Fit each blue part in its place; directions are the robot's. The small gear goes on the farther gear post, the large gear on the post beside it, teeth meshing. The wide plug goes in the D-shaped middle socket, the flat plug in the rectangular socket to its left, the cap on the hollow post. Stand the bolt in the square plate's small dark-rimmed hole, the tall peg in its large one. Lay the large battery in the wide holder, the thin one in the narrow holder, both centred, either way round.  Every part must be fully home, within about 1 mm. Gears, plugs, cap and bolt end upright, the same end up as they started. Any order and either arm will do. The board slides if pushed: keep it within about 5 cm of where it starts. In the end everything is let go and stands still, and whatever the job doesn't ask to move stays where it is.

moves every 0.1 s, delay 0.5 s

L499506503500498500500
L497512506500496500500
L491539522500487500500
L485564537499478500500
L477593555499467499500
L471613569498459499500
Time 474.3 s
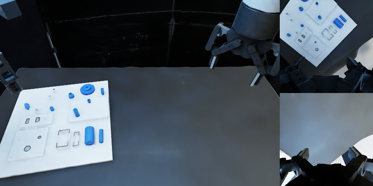C546 R553572331500600500577500436085 L427570324499600502577502437085

L466626577498453499500
L464634582498450499500
L464632578498452499500
L466628572498454499500
L473602554498464499500
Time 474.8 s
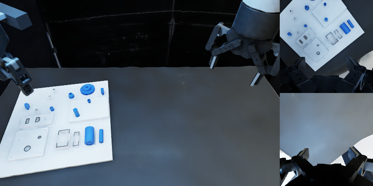C546 R553572331500600500577500436085 L424586335499600502589502454085

L480578539499474499500
L488550523499484500500
L493530512499491500500
L496516505499495500500
L498509502
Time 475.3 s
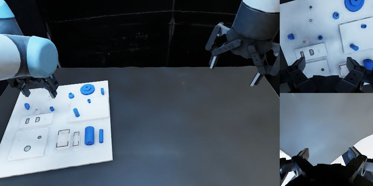C546 R553572331500600500577500436085 L414623360500600501600500501085

L498505500
L499503500
L499502499
hold
hold
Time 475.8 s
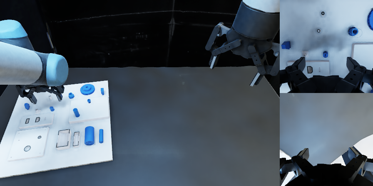C546 R553572331500600500577500436085 L412635366500600500599500515085

hold
hold
L500500499500500500460
L500500499500500500460
L501500498500500500460
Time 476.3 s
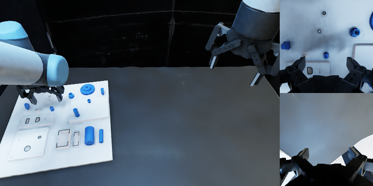C546 R553572331500600500577500436085 L411636366500600500599500516085

L501500498
L501501498500500500460
L501502498500500500473
L501507499501500500485
L501512499501501500485
L501518500
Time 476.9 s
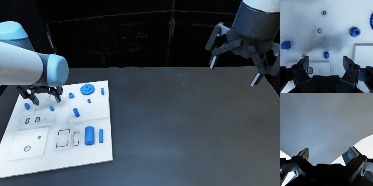C546 R553572331500600500577500436085 L411636365500600500599500516057

L501521500
L501519500
L501516500
L501511500
L501507500
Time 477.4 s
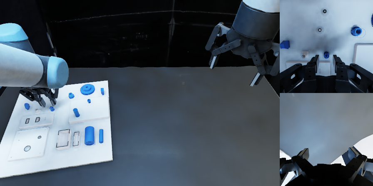C546 R553572331500600500577500436085 L411638365500600500599500516030

L501504500500500500494
L501502499500500500494
L501501499500500500492
hold
L501500500500500500476
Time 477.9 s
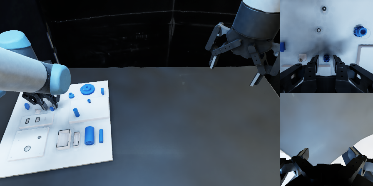C546 R553572331500600500577500436085 L411642365500600500599500515030

L500500500500500500476
L500500500500500500478
L500500500500500500479
L500500500500500500488
L500500500500500500488
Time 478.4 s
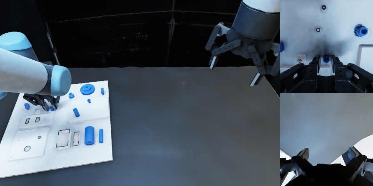C546 R553572331500600500577500436085 L412643365500600500599500515022

L500493500500500500488
L500486500
L496478500
L493471500
L479474498
L466479495
L459487494
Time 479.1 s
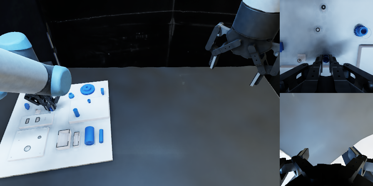C546 R553572331500600500577500436085 L412643365500600500599500515012

L457494493
L466500495
L476503497
L485504499
L492503500
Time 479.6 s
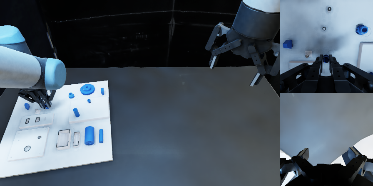C546 R553572331500600500577500436085 L406638363500600499599500515012

L495502500
L497501500
hold
hold
hold
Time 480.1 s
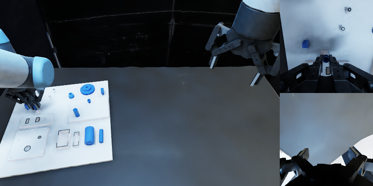C546 R553572331500600500577500436085 L398638362500600500599500515012

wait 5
L501501500
L500502500
L501503499
L501503499
L501504499
L500504500
L500504500
L500504500
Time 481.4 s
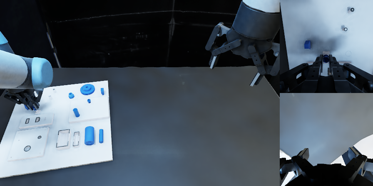C546 R553572331500600500577500436085 L398639362500600500599500515012

L500503500499500500514
L500502500499500500514
L500502500499500500514
L500501500500500500514
L500500500500500500505
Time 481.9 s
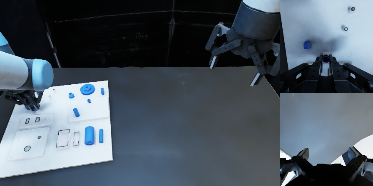C546 R553572331500600500577500436085 L398640362500600500599500515012

hold
hold
hold
L500493500
L500487501
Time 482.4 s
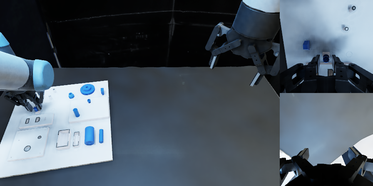C546 R553572331500600500577500436085 L398640362500600500599500515026

L500476501
L499466502
L491469505501499500500
L483475509
L472487513501497500500
L463497517501497500500
L466504516501497500500
L471509513
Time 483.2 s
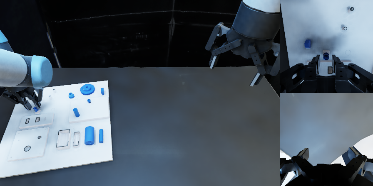C546 R553572331500600500577500436085 L398636362500600499599500515026

L481508509
L489506506
L494503503
L497502502
hold
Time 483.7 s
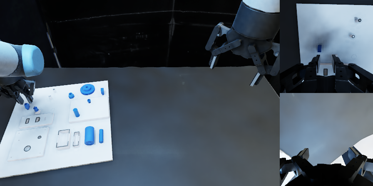C546 R553572331500600500577500436085 L389634366500600500598500518026

hold
hold
hold
hold
hold
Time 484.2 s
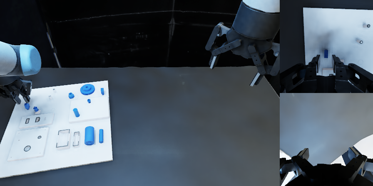C546 R553572331500600500577500436085 L386635368500600500598500518026

hold
L501500500500501500500
L501502500500503500500
L501507500500505500500
L501512500500506500500
L501517499500505500500
L500520499499504500500
L500518499
L500515499
L500510499
L500507499
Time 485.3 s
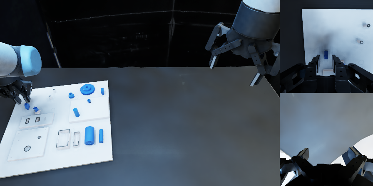C546 R553572331500600500577500436085 L386637368500600500599500515026

L500505499500500500494
L500504499500500500494
L500503499500500500492
L500502499
L500502499500500500480
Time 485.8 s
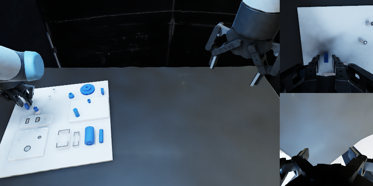C546 R553572331500600500577500436085 L386641368500600500599500513026

L500501499500500500480
L500500500500500500482
L500500500500500500483
L500499500500500500491
L500499500500500500491
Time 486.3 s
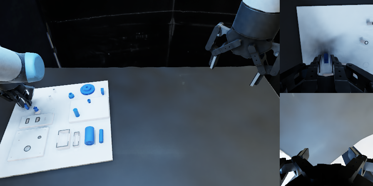C546 R553572331500600500577500436085 L386641368500600500599500513018

L500493500500500500491
L500486499
L504479491
L508472483500499500491
L514475468
L520481454501498500491
L521492452
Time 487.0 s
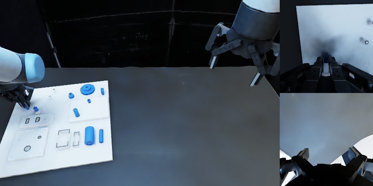C546 R553572331500600500577500436085 L386641367500600500599500513009

L520500453501497500491
L515506466
L510508478
L506506489
L503503495
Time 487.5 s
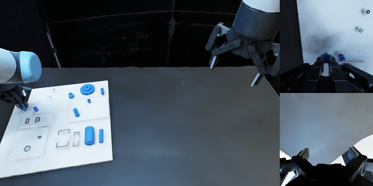C546 R553572331500600500577500436085 L390636359500600499599500514009

L502500499
L501498500
L501497501
L500497501
L500497501
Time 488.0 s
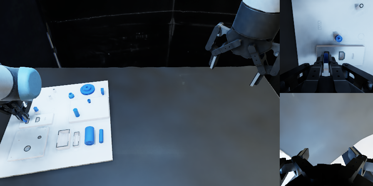C546 R553572331500600500577500436085 L393639350500600499599500515009

L500497501
L500497501
hold
hold
hold
hold
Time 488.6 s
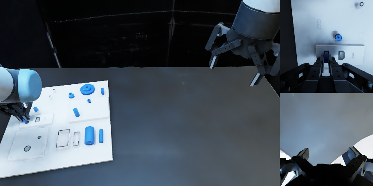C546 R553572331500600500577500436085 L393639350500600500599500516009

hold
L500502500
L500503500
L500504500
L501504500
L500505500
L500506499
L500507499
L501508498
L500509498
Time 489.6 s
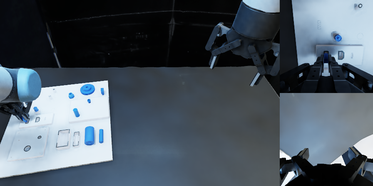C546 R553572331500600500577500436085 L393638350500600500599500516009

L500510498
L500510499
L500510499
L500509499
L500500500500500500491
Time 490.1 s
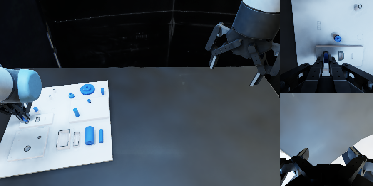C546 R553572331500600500577500436085 L393639350500600501599499516009

hold
L500499499
hold
L500498499
L500496499499500500491
L500495499
L500493500
L500494500
L500495501
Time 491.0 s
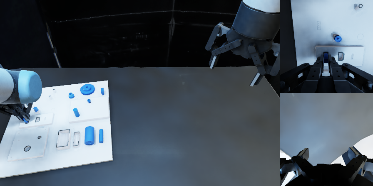C546 R553572331500600500577500436085 L393639350500600501599499516009

L500498501
L500500501
L500502501
L500503501
L500503501
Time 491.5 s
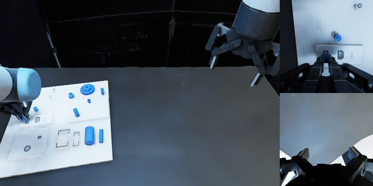C546 R553572331500600500577500436085 L393638350500600500599500516009

L500503500
L500503500
L500504499
L500504499
L500503499
L500502499
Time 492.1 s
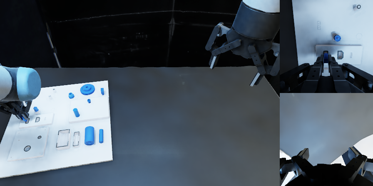C546 R553572331500600500577500436085 L393637350500600501599500516009

hold
hold
hold
hold
L499501499
L499502499
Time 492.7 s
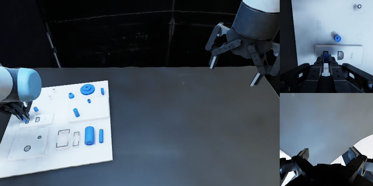C546 R553572331500600500577500436085 L393638350500600500599500516009

L499503499
L499504499
L499504499
L499504500
L499503500
L499502500
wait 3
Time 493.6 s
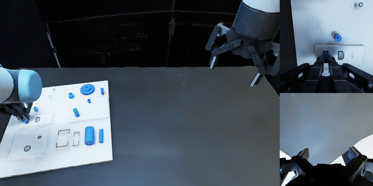C546 R553572331500600500577500436085 L393639350500600500599500516009

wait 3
L499502499
L498503499
L499504499
L499505499
L499505499
L500505499
L500504499
L500503499
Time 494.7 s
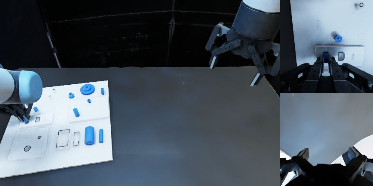C546 R553572331500600500577500436085 L393640350500600500599500516009

L500502499499500500514
L500501499499500500510
L500501499499500500510
L500500499499500500510
hold
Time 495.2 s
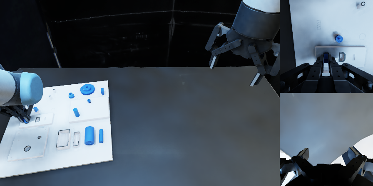C546 R553572331500600500577500436085 L393641350500600500599500516009

hold
hold
L499499502
L499499502
hold
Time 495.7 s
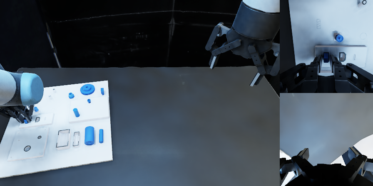C546 R553572331500600500577500436085 L393642350500600499599500516019

hold
hold
hold
hold
L500494500
L500487500
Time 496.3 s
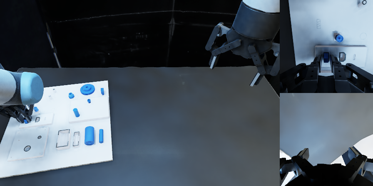C546 R553572331500600500577500436085 L393642350500600499599500516019

L501476500
L501465501
L510469506
L519475511
L538483522501499500509
L554489531501499500509
L569493539501498500509
L578495544501498500508
L584498547
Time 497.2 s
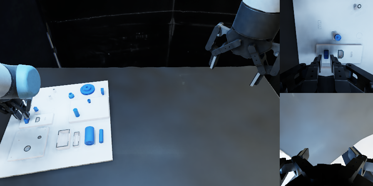C546 R553572331500600500577500436085 L394635351500600499599500516019

L587499548
L588499549500498500500
L589500549
L589500549
L589500549499498500500
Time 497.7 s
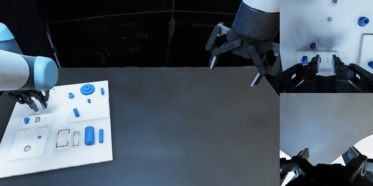C546 R553572331500600500577500436085 L412633361500600500599500517028

L584502545
L578504542499498500500
L561507531
L545510522
L529509513
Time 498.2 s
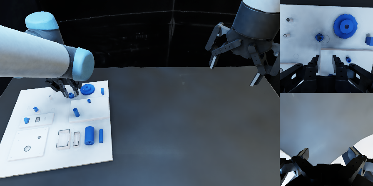C546 R553572331500600500577500436085 L438632376500600500598500519028

L517507507
L510504503
L506502501
L504501500
L503500499
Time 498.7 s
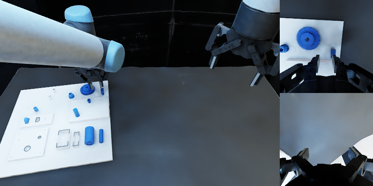C546 R553572331500600500577500436085 L457634386500600500598500520028

hold
hold
hold
hold
hold
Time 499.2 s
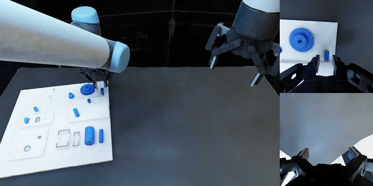C546 R553572331500600500577500436085 L459635387500600499598500520028

hold
L499502500
L499505500
L499512500501501500500
L499520500501502500500
L499521500
L499520500
L499514500
L499510500
L499506500500500501494
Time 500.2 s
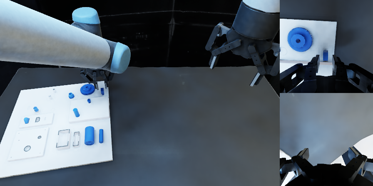C546 R553572331500600500577500436085 L460636387501600500598500520028

L499504500500500501494
L499503500500500501492
L499503500
L499502500500500500478
L499502500500500500478
